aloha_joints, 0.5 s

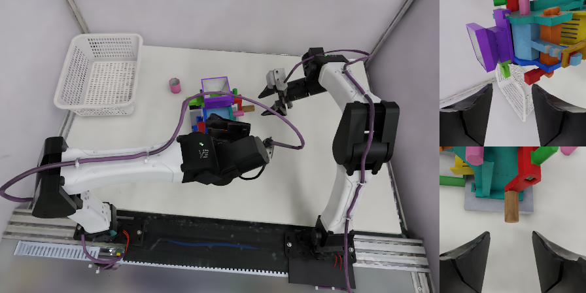R joints 7 119 98 -64 -62 -101, 401 -123 135, -7 88 -47, 95 20 25, 54. L joints -74 94 83 -48 -53 35, 238 15 245, 86 -7 -51, -51 0 -86, 49. Camera -122 -14 829, 46 2 -89, 7 -100 1
[-1.293, 1.637, 1.442, -0.846, -0.933, 0.610, 0.57, 0.124, 2.078, 1.715, -1.122, -1.076, -1.761, 0.63]

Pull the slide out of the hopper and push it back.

done
